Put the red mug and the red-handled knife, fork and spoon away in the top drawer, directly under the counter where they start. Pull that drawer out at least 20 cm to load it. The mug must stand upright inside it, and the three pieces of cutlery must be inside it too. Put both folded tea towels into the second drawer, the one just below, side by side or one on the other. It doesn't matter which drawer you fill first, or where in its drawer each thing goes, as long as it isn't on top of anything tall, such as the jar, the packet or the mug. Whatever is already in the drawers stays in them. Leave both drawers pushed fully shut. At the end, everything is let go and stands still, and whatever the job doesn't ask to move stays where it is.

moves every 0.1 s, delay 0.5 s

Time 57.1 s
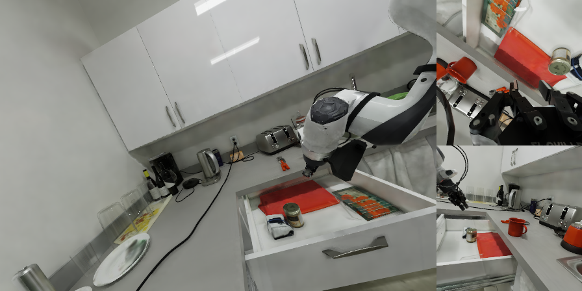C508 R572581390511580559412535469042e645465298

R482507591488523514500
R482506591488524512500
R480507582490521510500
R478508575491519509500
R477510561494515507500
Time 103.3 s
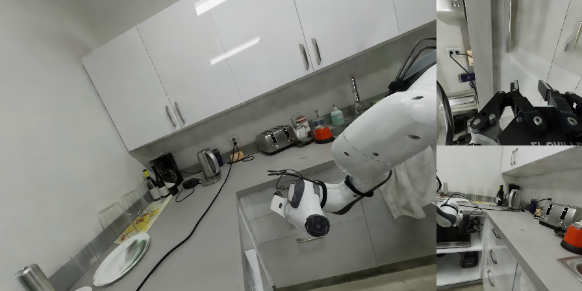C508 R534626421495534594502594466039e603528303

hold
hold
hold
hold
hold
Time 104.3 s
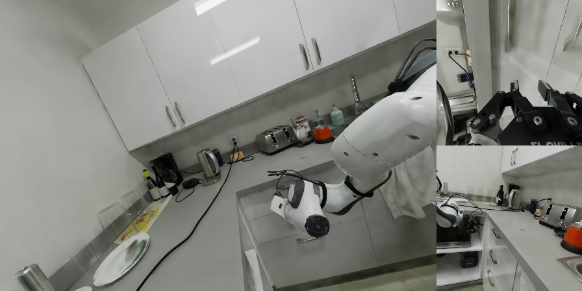C508 R534627420495534594502594466039e603528303

hold
hold
hold
hold
hold
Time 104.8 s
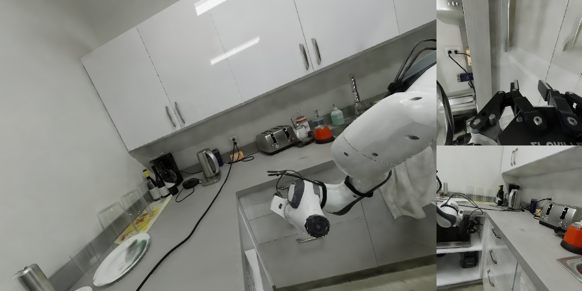C508 R534627420495534594503594466039e603528303

done
